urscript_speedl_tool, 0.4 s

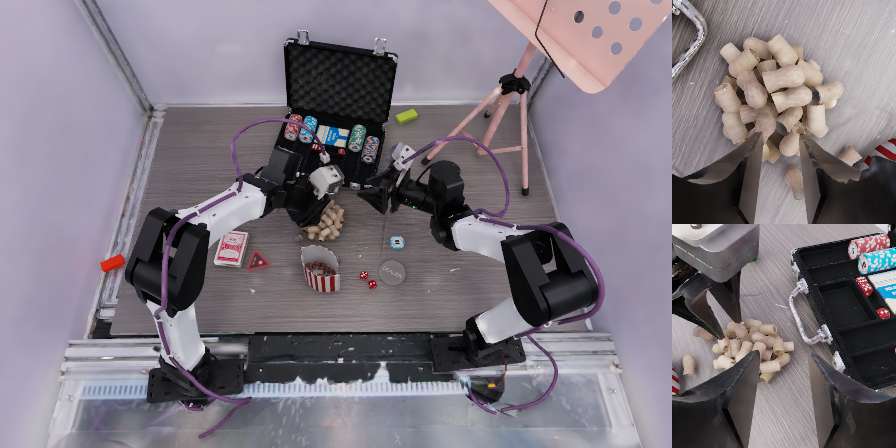R 66 790 521, -87 14 48, 48 1 88, 38. L -55 881 503, 59 76 29, 46 -2 -89, 29. Camera 955, 0 88 47, 100 0 0

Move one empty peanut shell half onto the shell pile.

speedl(in_tool([0.000, 0.000, 0.000, 0.00, 0.00, 0.00]), a=5) # right
rq_move(147) # right
speedl(in_tool([0.033, -0.011, -0.066, 0.00, 0.01, 0.00]), a=5) # left
rq_move(146) # left
